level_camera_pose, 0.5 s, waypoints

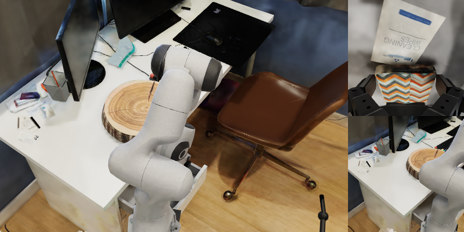R -50 1425 808, -31 86 -41, 80 0 -60, 82. Camera 1304, 0 76 65, 100 0 0
R487856452469586459580500440082

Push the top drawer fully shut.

R489848454469586459580500440085
